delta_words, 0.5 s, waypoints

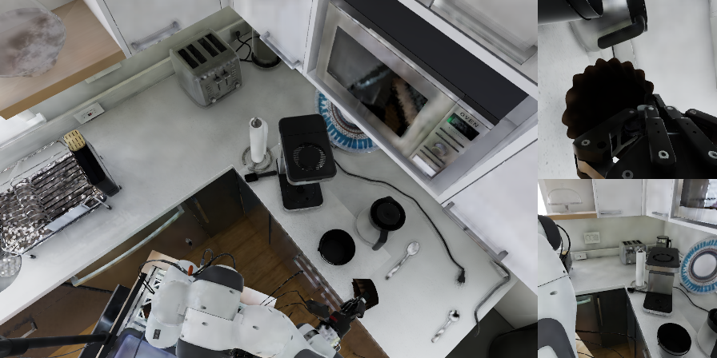R 335 1181 78, 76 9 65, 26 -95 -17, 5. Camera 1513, 0 91 41, 100 0 0

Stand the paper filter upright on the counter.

R right 47 down 4 away 3 tipaway 1 cw 14 tipleft 36 close 5
